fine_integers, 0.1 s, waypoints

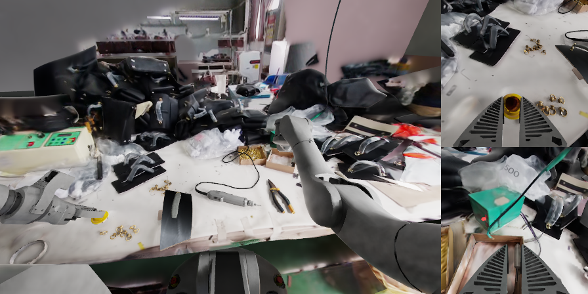R 536 -342 94, 64 -43 -64, -42 -89 18, 25. L 180 459 68, 54 -20 -82, -35 -94 0, 33. Base. Camera -238 23 581, 86 0 -51, 0 -100 -1
53573,-34231,9368,25324,-4513,11071,2511,17963,45927,6811,28494,-5119,9078,3286,0,0,0

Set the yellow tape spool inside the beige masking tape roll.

53613,-34134,9354,25388,-4400,11110,2530,17199,47192,6804,28634,-4760,9104,2846,0,0,0
